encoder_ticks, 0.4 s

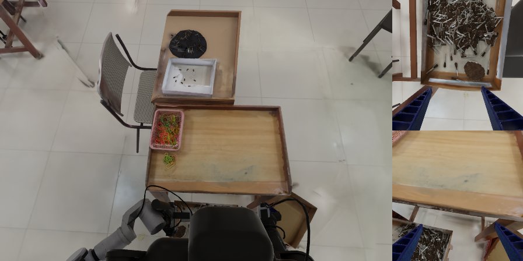R joints 49 -22 15 -143 -7 30 -88, 238 -212 104, 80 14 -58, 18 -98 0, 103. L joints -2 43 -36 -125 37 75 131, 186 125 -4, 3 -34 -94, -100 -3 -2, 75. Camera 73 36 1221, 42 1 -91, 2 -100 0
2601,1795,2214,425,1968,2384,1042,103,2023,2534,1636,627,2474,2900,3533,75

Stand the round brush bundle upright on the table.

2601,1795,2214,425,1968,2384,1042,103,2046,2520,1581,704,2446,2830,3601,76
